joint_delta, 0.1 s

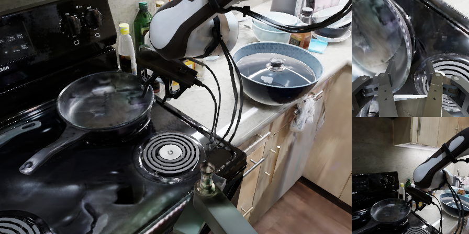R joints 22 29 -8 -109 28 154 46, 683 176 152, 27 21 -94, -75 -56 -34, 51. Camera 82 571 667, 61 -48 -63, -62 -79 0

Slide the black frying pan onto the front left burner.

R502515498512500506515501
